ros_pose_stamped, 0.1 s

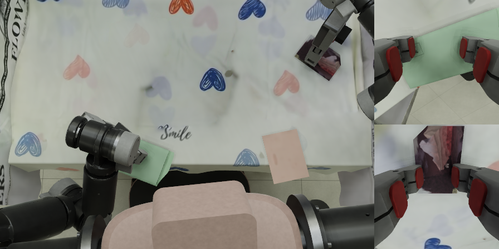R 487 -419 21, -5 -5 -100, -72 69 0, 58. L 269 164 22, 9 -9 -99, -75 -67 -1, 90. Camera 81 16 1173, 19 -2 -98, -11 -99 0
right_pose: {position: {x: 0.4866, y: -0.4188, z: 0.0210}, orientation: {x: 0.391, y: -0.920, z: 0.013, w: 0.034}}
right_gripper: {position: 0.0582}
left_pose: {position: {x: 0.2693, y: 0.1644, z: 0.0216}, orientation: {x: 0.911, y: -0.408, z: 0.057, w: 0.022}}
left_gripper: {position: 0.0897}

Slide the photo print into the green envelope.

right_pose: {position: {x: 0.4866, y: -0.4188, z: 0.0190}, orientation: {x: 0.391, y: -0.920, z: 0.013, w: 0.034}}
right_gripper: {position: 0.0575}
left_pose: {position: {x: 0.2691, y: 0.1643, z: 0.0215}, orientation: {x: 0.911, y: -0.408, z: 0.057, w: 0.022}}
left_gripper: {position: 0.0893}
